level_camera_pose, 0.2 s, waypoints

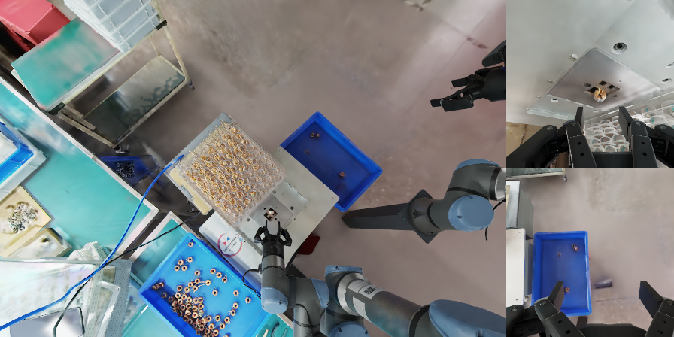R 545 582 361, -28 89 36, 76 -2 65, 88. L 89 940 -1, 7 71 70, -100 0 9, 44. Camera 1020, 1 97 23, 100 -1 0
R636646340472589536576498565088 L522735250507571570400500509044

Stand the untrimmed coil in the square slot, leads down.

L523728244507571570400500509045
